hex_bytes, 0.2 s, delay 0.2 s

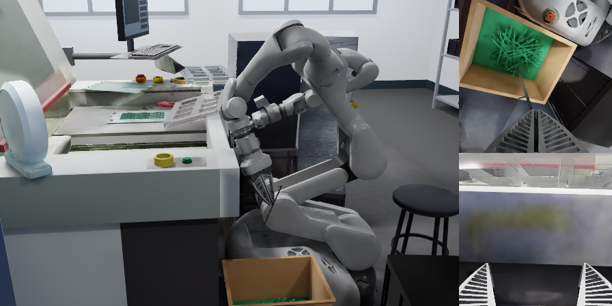R 7 633 2056, -93 35 -10, -12 -3 99, 119. L 137 687 1406, 38 90 -22, 84 -23 49, 2. Camera 599, 0 34 94, 100 0 0

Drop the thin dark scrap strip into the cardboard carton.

8008008008008008000227DE7E782B7E77E57E9FFF
